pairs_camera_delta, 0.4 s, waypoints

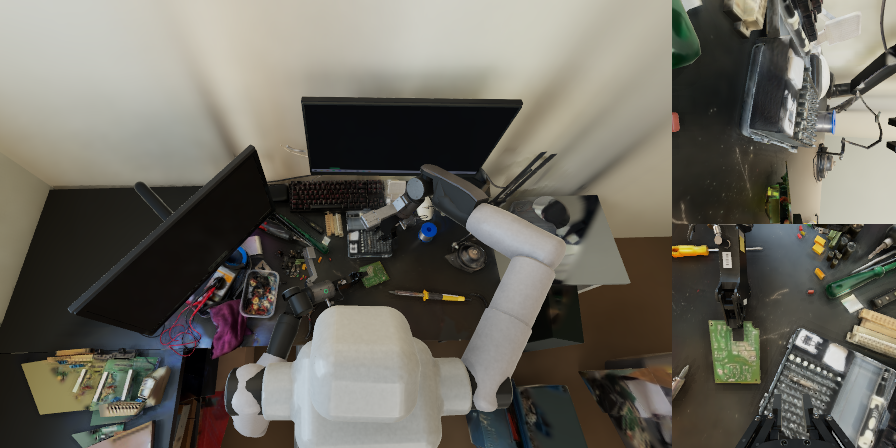R 136 39 1131, -38 54 75, -43 -82 37, 18. L 98 173 1180, 83 -22 51, 34 -53 -78, 4. Camera 1192, -1 -41 -91

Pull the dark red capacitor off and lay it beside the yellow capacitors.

R: position x=+0 y=+0 z=+1 grip=+1 | L: rotation rx=-0.4 ry=-0.7 rz=+0.3 grip=+18
